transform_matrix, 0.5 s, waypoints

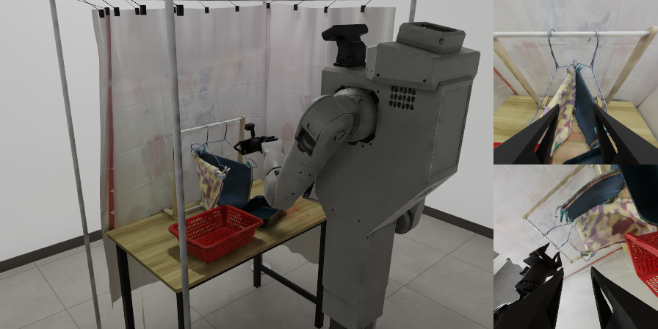R 611 -146 256, 98 20 1, -11 56 -82, 44. L 794 -121 371, 97 8 -24, 8 -100 -1, 55. Base. Camera -752 1142 1005, 72 -61 -34, -64 -76 0
right matrix: 0.173 -0.110 0.979 0.611 -0.800 0.564 0.205 -0.146 -0.574 -0.819 0.009 0.256; gripper: 0.044
left matrix: 0.242 0.084 0.967 0.794 0.012 -0.996 0.083 -0.121 0.970 -0.008 -0.242 0.371; gripper: 0.055
base: 0.000 0.000 0.000

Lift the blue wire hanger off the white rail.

right matrix: 0.171 -0.109 0.979 0.611 -0.803 0.560 0.202 -0.147 -0.570 -0.821 0.008 0.256
left matrix: 0.250 0.081 0.965 0.794 0.024 -0.997 0.078 -0.121 0.968 0.003 -0.251 0.371; gripper: 0.056
base: 0.023 -0.010 0.000
